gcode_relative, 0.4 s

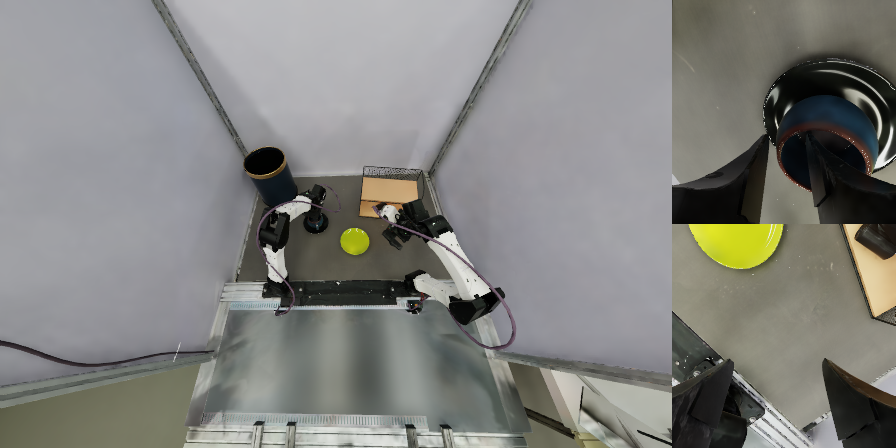R 191 -222 216, 40 34 -85, 78 -61 12, 88. L 398 193 60, 43 18 -89, -27 -91 -31, 37. Camera -171 8 962, 49 4 -87, 0 -100 -4

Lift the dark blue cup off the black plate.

T2 G91 G1 X0.3 Y0.0 Z0.0 A0.0 B0.0 C0.0 S36.9
